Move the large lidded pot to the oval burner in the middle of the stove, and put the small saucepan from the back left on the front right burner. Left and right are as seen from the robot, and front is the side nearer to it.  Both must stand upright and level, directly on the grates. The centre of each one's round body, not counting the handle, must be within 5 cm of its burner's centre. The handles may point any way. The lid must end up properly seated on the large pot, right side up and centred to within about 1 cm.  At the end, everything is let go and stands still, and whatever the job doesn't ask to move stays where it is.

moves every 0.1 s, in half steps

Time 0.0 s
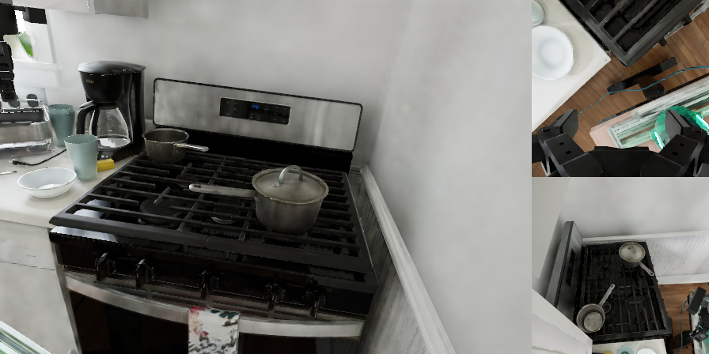C524 R378542406499600499565500424085

R527508502503502493500
R555514507508506488500
R604528511513510477500
R632536513517512472500
R652544513517514466500
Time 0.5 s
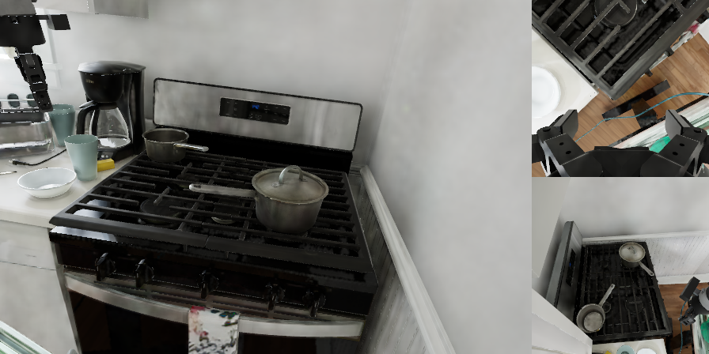C524 R397547408514599507560497420085

R652544513517514466500
R654544512519514465500
R654544512519514465500
R654546512520514467500
R652546513518514468500
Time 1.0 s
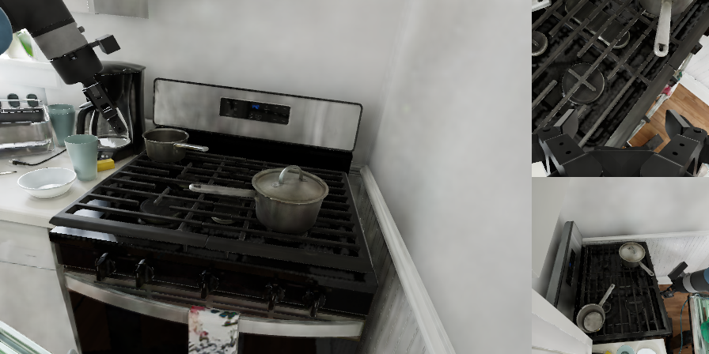C524 R432555412542589519550495413085

R652548513518514468500
R652550513517516466500
R650554511517516466500
R650558511519516465500
R645562510518514468500
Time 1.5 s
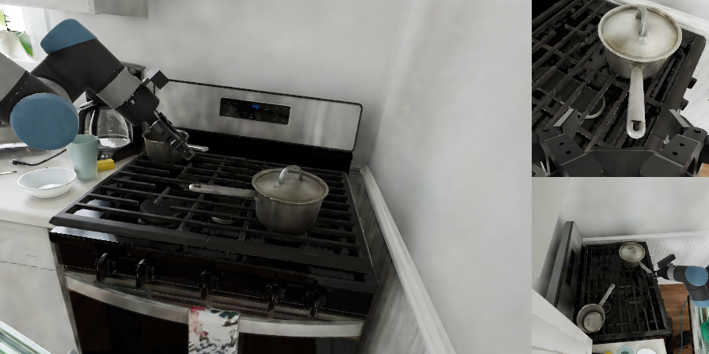C524 R467566416567569525538497408085

R643566510518514468500
R616558508515512474500
R593550505512510479500
R547528500506504491500
R520514498
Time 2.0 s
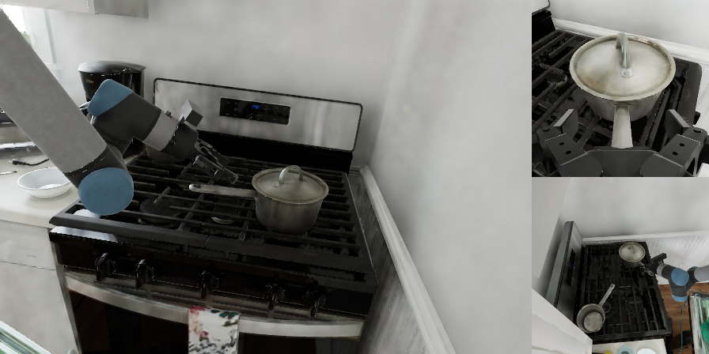C524 R488576418580554526531500405085

hold
hold
hold
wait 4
R513520503500500500486
R524538507500500500486
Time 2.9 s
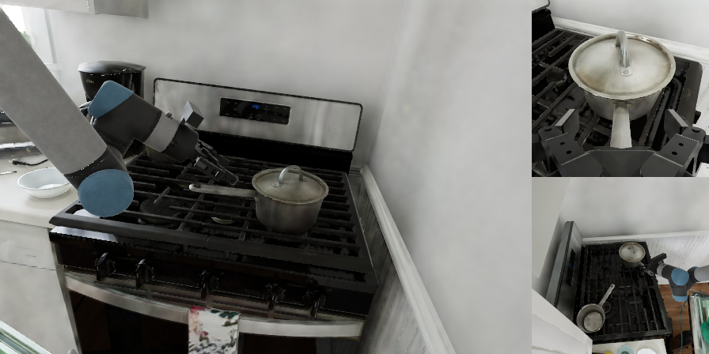C524 R489577417580555526531500405077

R537560511500500500472
R539564510500500500484
R535556509500500500478
R526544509500500500491
R513524505500500500493
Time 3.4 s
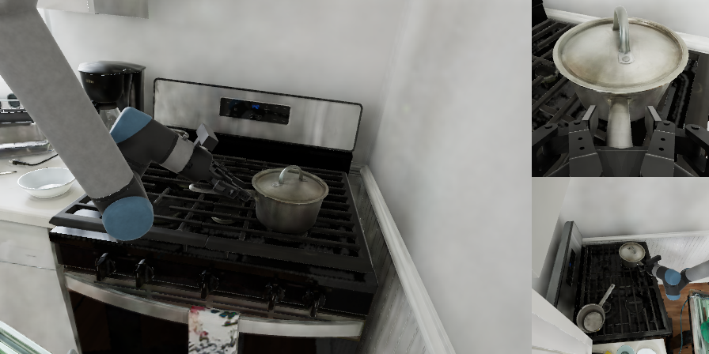C524 R496589419580555526531500405047

R507512503
hold
hold
R500500502500500500460
R500498502500500500460
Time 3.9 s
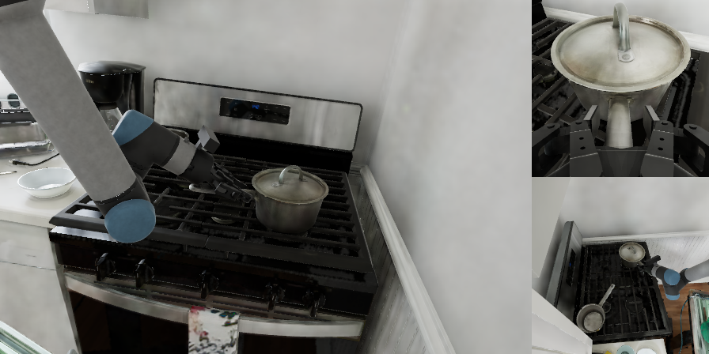C524 R496589419580555526531500405036

R500498502500500500460
R500498502500500500472
R500498502500500500478
R500498502500500500478
R500482502504500489478
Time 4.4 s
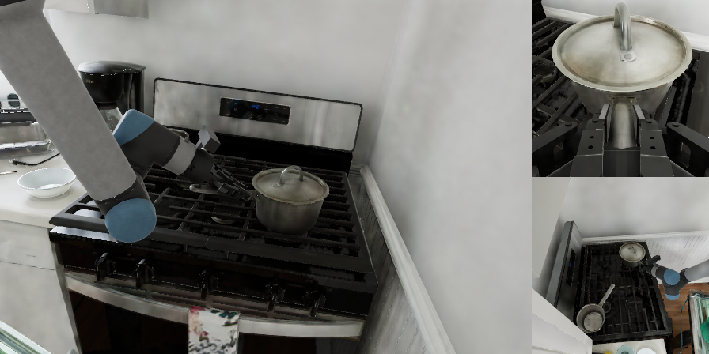C524 R497589420580554526531500405022

R501464504507500476490
R501442504506500478490
R499430504504500491490
R498448502
R498470502
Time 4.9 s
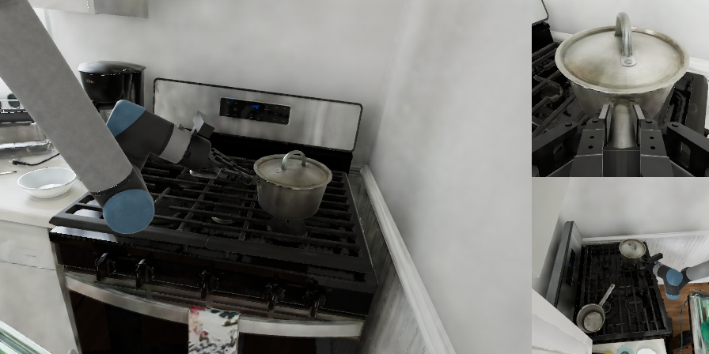C524 R497579420584547527531500405022

R500492500
R500492500
R500492500
R502490500
R502492500
R502494500
R500496500
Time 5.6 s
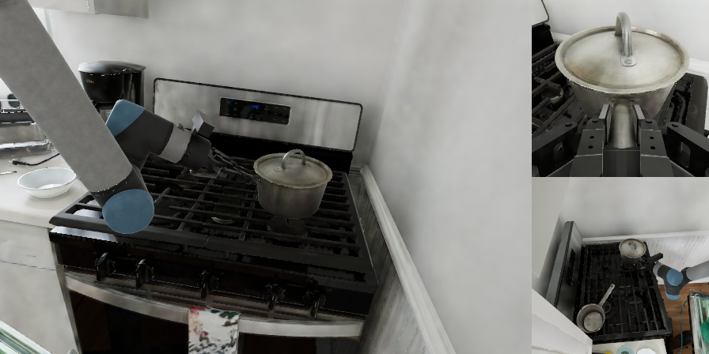C524 R497579420584546528531500405022

hold
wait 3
R485498515500498498490
R470498531
R440498556500496500490
R425500569500494502490
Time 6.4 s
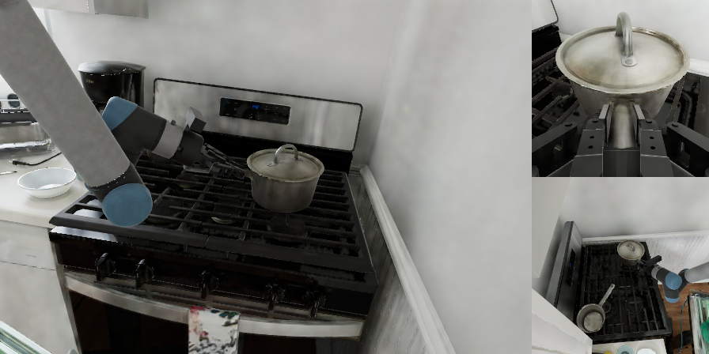C524 R490578426584545529532500405022

R411500582498492502490
R412500584498492500490
R410498585500494500490
R412498584500494500490
R425520571
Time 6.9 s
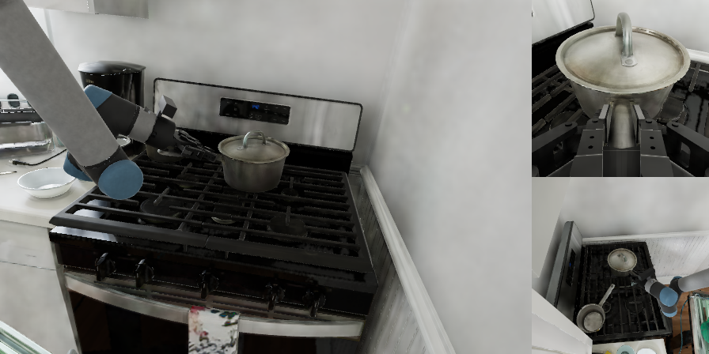C524 R471576444583545533537500407022

R439542560498494500490
R466558534498496502490
R481556518497498505490
R497548503495500513490
R498540500492500518490
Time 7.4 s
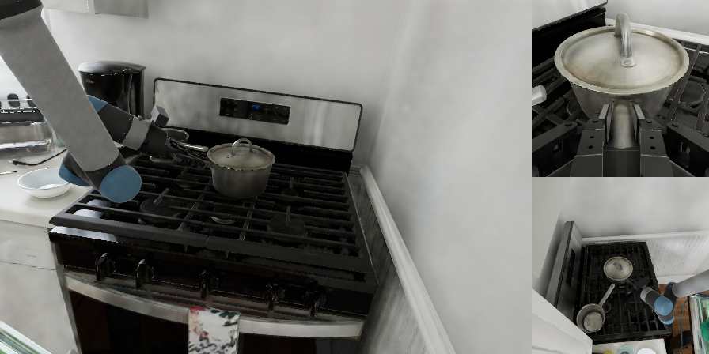C524 R464586450580549534539500408022

R500526500495500513490
R500514500497500505490
R500508500
R498508500
R498510498
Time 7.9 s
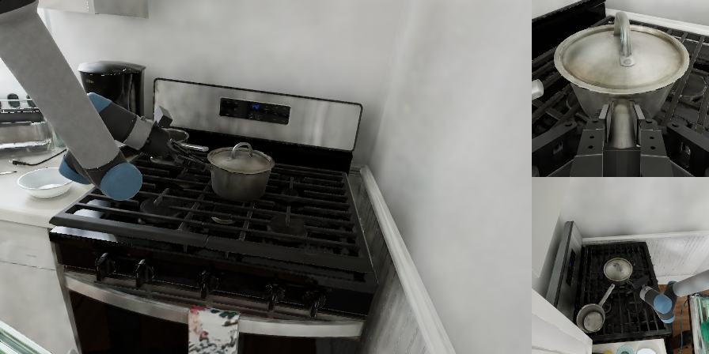C524 R464587450578552534539500408022

R498510498
R498510500
R498508500
R500508500
R498506498
R498504498
R500504498
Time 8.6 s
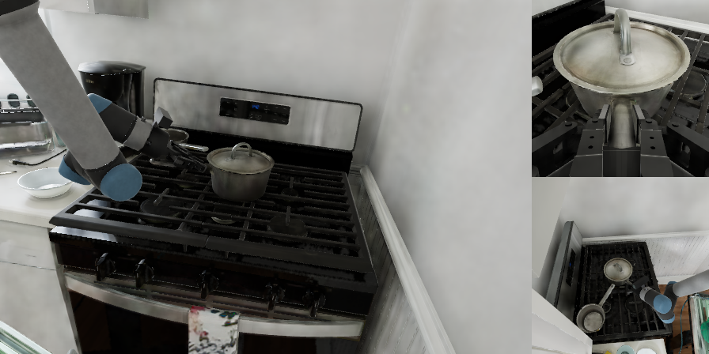C524 R464588450578553533539500408022

hold
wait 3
R500502500500500500529
R500504500500500500529
R500504500500500500529
R500502500500500500519
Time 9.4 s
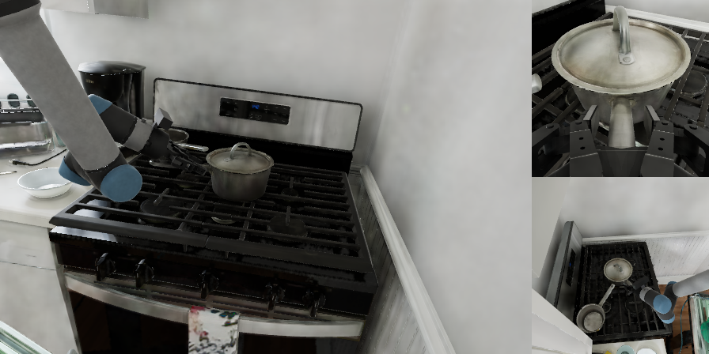C524 R464589450578553533539500408048

R500470500499504506506
R500438500497506513500
R490400510495510526500
R480384521494512532500
R450410554493518546500
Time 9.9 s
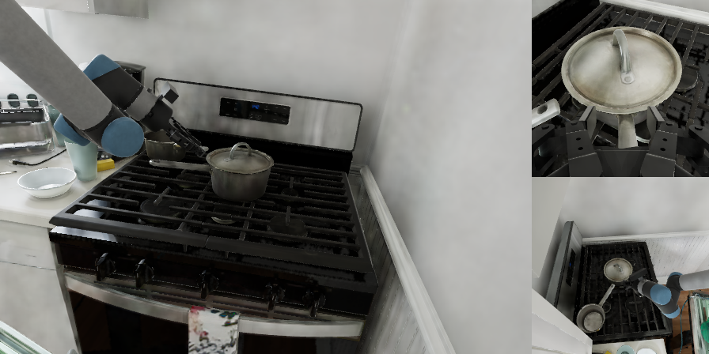C524 R462574452569568525533502406051

R428448577493522553500
R407486600490524559500
R401494603490524559500
R398500608491524561500
R396502608491526561500
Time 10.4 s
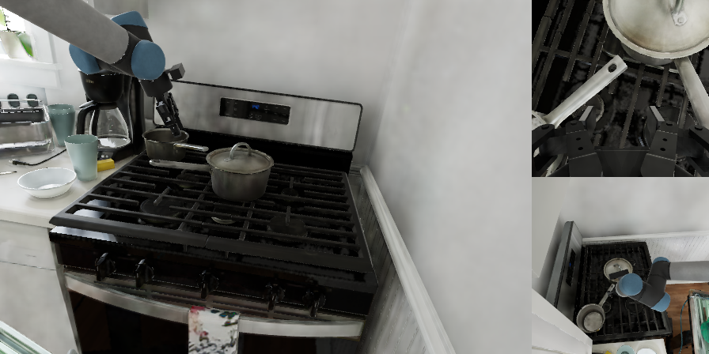C524 R442572473534594508512504401051

R397512610492524557500
R397520610490520551500
R413526592494514538500
R430524574494510530500
R462514541497506515500
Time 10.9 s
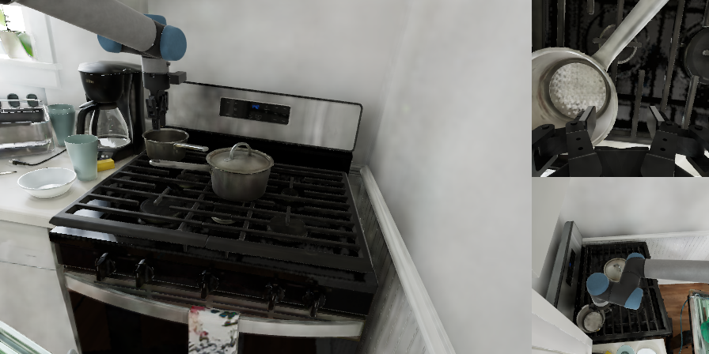C524 R423576492503600500498500400051

R482504520499502506500
R497498503
R497496503
R497494503
R497494503
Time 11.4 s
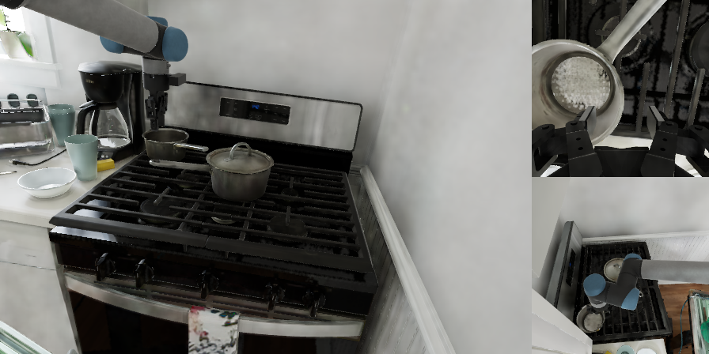C524 R421577495500600499497499400051

R498496502
R498496502
R500496500
R500496500
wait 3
R502526502500500500492
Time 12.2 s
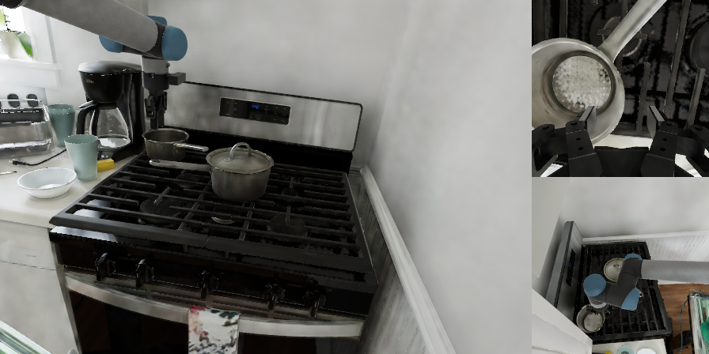C524 R421577495500600500498500400050

R502554502500500500492
R502586502500500500488
R504598501498500500495
R504586499498500500493
R504568499
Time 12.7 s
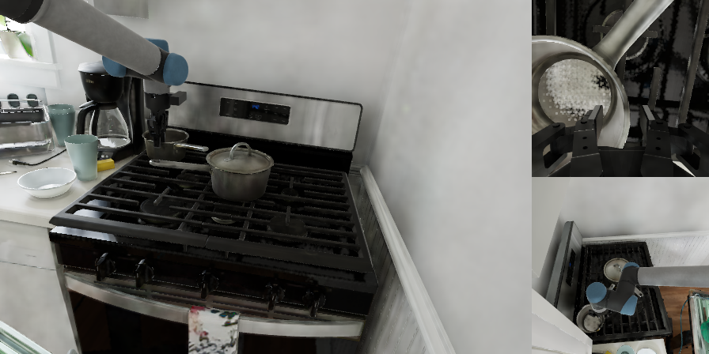C524 R422592496500600500498500400037

R502540498
R502526498
R499512496
R499512496
R502508498
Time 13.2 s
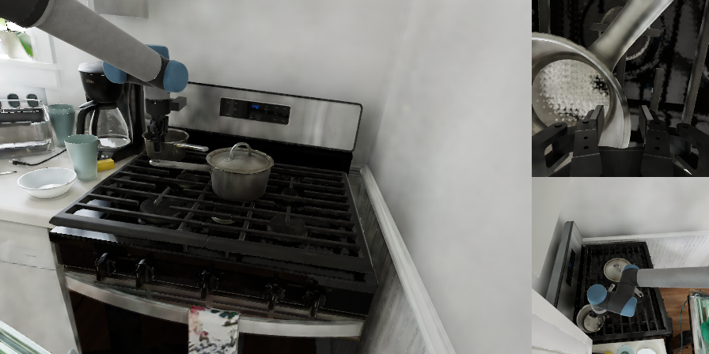C524 R422596496500600500498500400035

R502506498
hold
hold
hold
hold
R500498500500500500464
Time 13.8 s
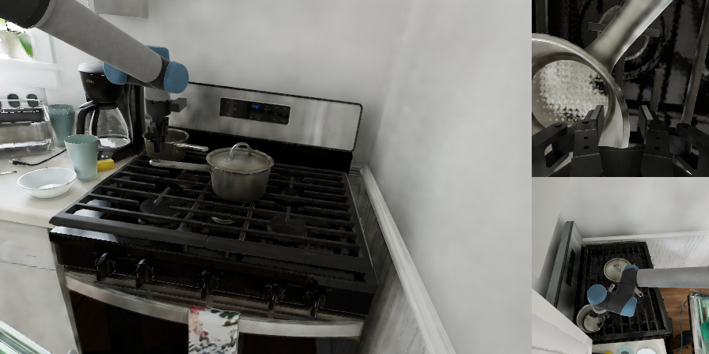C524 R422596495500600500498500400034

R500498500500500500464
R500498500500500500467
R500496500500500500483
R500498500500500500491
R500498500500500500492
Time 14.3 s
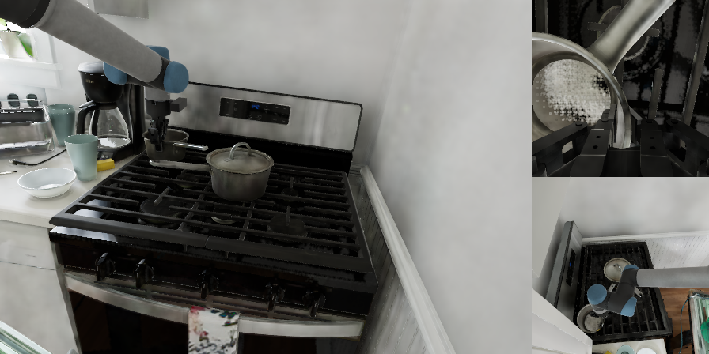C524 R422596495500600500498500400008

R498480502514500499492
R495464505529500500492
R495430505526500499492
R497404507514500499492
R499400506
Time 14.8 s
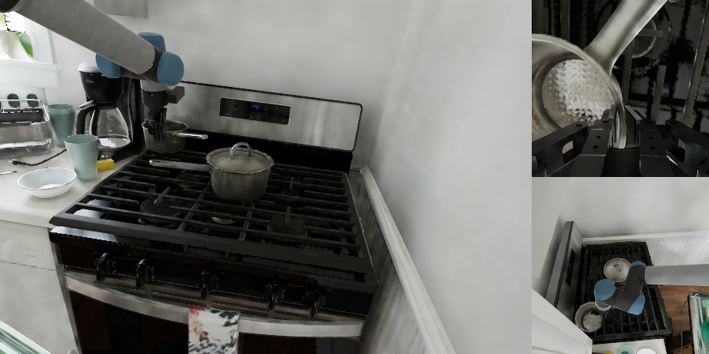C524 R421586496500599511497511401008

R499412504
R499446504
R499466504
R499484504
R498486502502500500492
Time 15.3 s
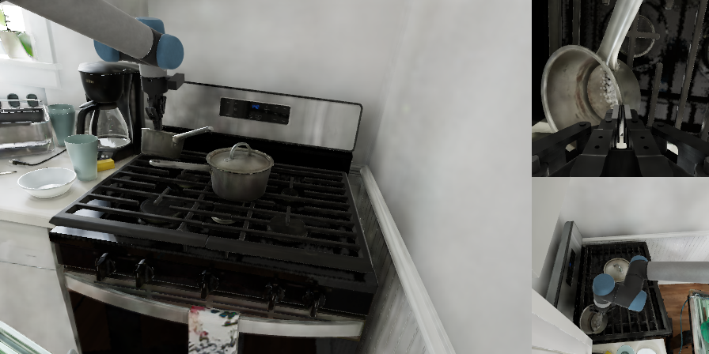C524 R421578496500599512497512401002

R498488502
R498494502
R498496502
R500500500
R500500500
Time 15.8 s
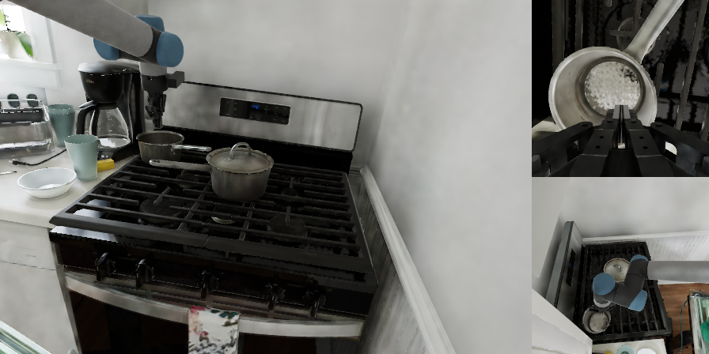C524 R421577496500599513497513401001

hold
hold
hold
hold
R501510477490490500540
